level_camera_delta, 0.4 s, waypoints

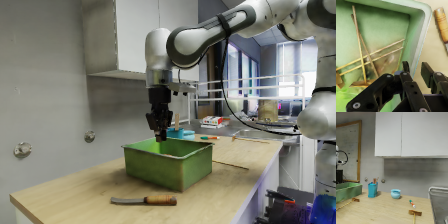R -27 125 637, 0 100 -1, -48 -1 -87, 25. Camera 292, 0 6 100, 100 4 0

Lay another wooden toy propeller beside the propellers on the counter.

R471610614479465507499
